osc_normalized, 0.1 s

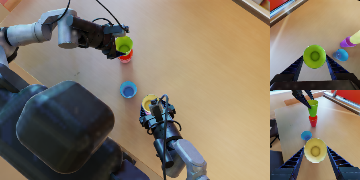R 273 -120 181, 40 68 -61, 86 -51 0, 76. L 396 117 196, 44 -49 -75, -74 -67 0, 75. Camera 143 -139 1253, 12 10 -99, 61 -80 0

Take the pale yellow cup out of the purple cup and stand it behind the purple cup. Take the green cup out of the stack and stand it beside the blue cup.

[0.046, -0.003, 0.007, 0.001, -0.006, -0.021, -0.26, -0.039, 0.022, 0.004, 0.000, 0.001, -0.026, -0.24]
